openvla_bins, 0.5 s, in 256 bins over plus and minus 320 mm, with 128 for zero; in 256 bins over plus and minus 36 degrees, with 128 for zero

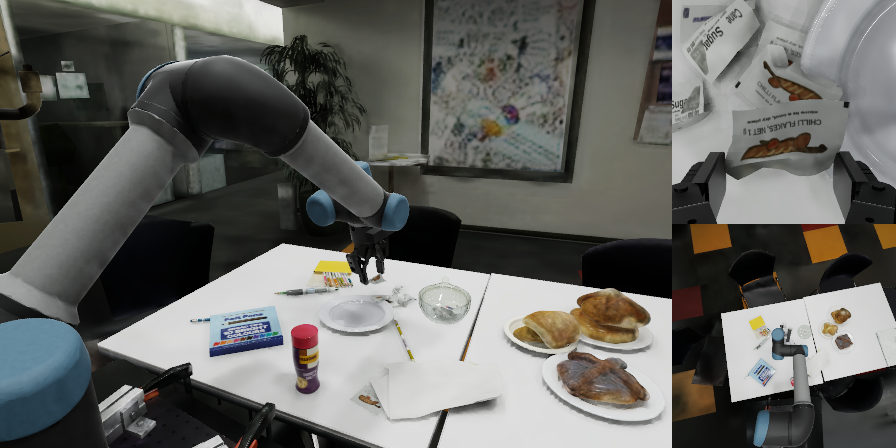R 97 132 1105, 18 90 40, -73 39 -56, 52. Camera 517, -3 -96 -28

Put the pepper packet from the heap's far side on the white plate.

101 142 113 128 128 128 134
